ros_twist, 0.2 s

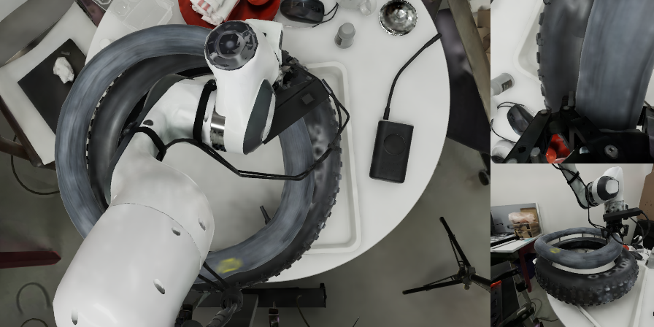R 686 -114 176, 7 -13 -99, -57 81 -15, 58. Camera 459 -137 1045, 9 9 -99, 1 -100 -9

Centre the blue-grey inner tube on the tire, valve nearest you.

twist: {linear: {x: -0.095, y: -0.076, z: -0.001}, angular: {x: 0.03, y: 0.00, z: -0.46}}
gripper: {position: 0.018}
